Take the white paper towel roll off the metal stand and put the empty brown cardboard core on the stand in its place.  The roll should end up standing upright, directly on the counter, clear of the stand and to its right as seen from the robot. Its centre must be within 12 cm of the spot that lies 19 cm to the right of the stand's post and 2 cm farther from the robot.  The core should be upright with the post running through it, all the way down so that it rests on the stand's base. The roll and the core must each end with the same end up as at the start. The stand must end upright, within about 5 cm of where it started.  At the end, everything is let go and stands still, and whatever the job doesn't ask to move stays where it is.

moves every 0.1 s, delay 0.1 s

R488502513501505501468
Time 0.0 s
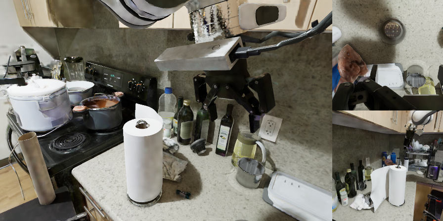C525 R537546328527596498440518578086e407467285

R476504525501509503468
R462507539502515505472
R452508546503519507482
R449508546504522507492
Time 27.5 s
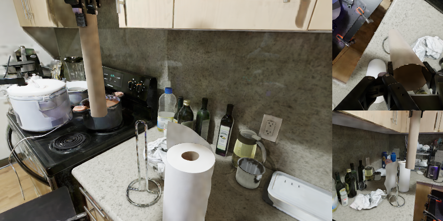C525 R459498373499600502517498598047e393470281

R575497503497503499490
R566498502497502499490
R553497500497502498490
R544496498498502498490
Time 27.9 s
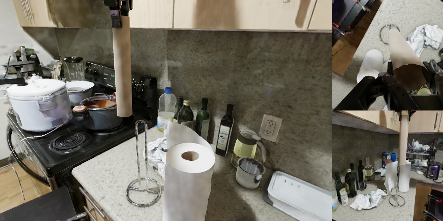C525 R477499376498600502518499598047e402468289

R532495496498502498490
R523495493498502498490
R517495492498503498490
R514496490497503498490
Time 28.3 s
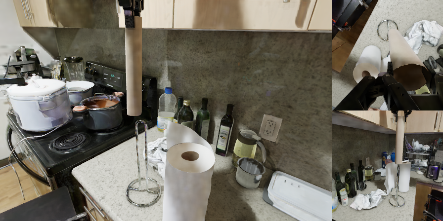C525 R481499377498600502517498598047e406467292

R513497489497503498490
R513498489497503498490
R510499491498502499490
R506499494
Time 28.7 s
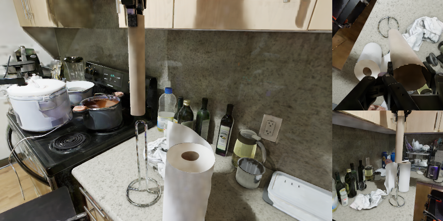C525 R484498376500600501519499598047e406467292

R502500496
R500500498
hold
hold
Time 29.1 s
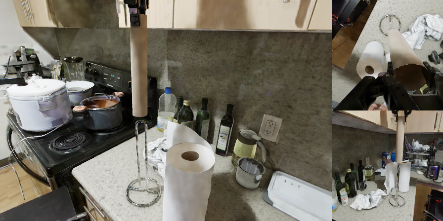C525 R485498375500600500520500598047e407467292

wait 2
R500503501
R500506501
R501506501
R501509501
R501511502
R501511501
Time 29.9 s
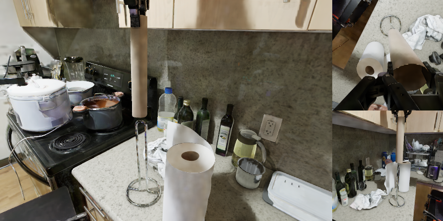C525 R485499375499600500519501598047e407467293

R501512502
R502512502
R502511503
R501512502
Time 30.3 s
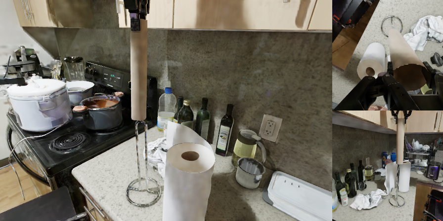C525 R485501375498600499519501598047e407467293

R501512502
R500511501
R500511501
R499512501
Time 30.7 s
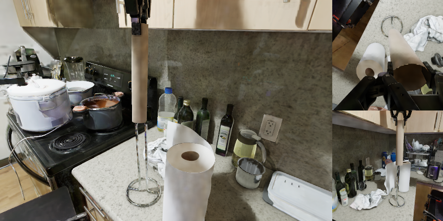C525 R486504375498600499519502598047e407467293

R499511500
R498511500
R498512500
R498510500
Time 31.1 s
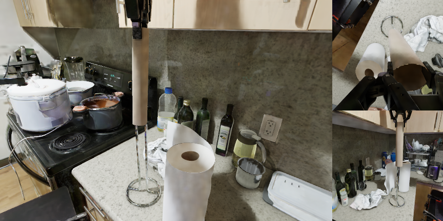C525 R486506375498600498519502598047e407467292

R498508500
R498505500
R498504500
R497503499
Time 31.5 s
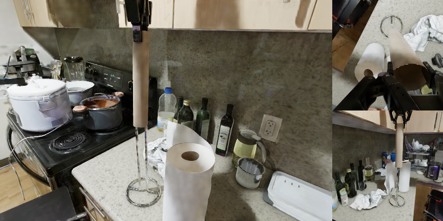C525 R486508375499600499519501598047e406467292

R497502499
R498501500
hold
hold
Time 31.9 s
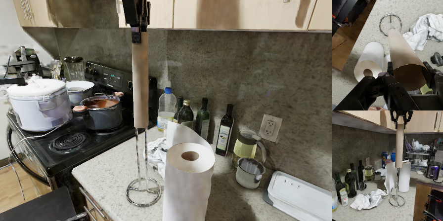C525 R485508375500600500519500598047e404467290

R500500502
R500500502
R500500502
R500500502
R500500502
R500500502
R500500502
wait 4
R501498501
R501498501
hold
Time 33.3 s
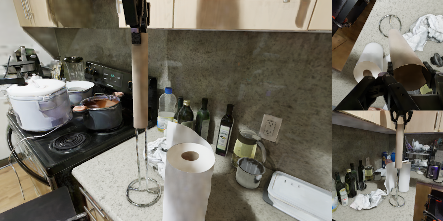C525 R485508375500600501519500598047e404467291

hold
hold
hold
hold
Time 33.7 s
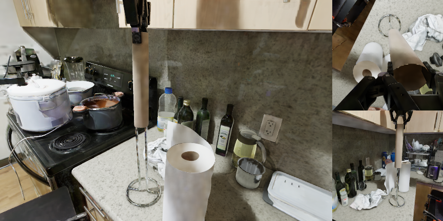C525 R486508376500600501519500598047e405467291

hold
R498515499
R498530498
R498535498
R497544498
R495547497
R493550496
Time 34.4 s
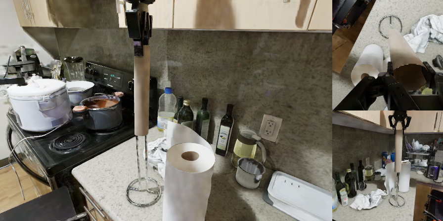C525 R486521376498600499520501598047e404467290

R493536495
R492537495
R492539495
R492546495
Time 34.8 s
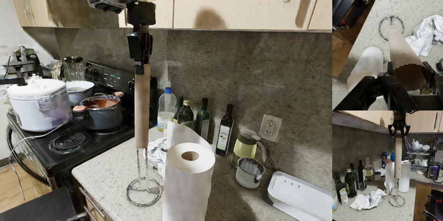C525 R486532376498600499520501598047e403467290

R493551495
R493553495
R493553495
R493538495
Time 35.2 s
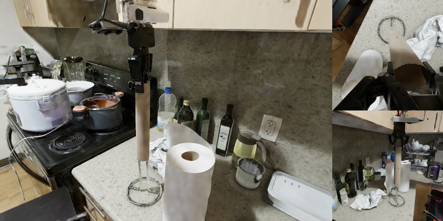C525 R486545376498600500520501598047e403467289

R493537495
R494539496
R494545497
R495535498
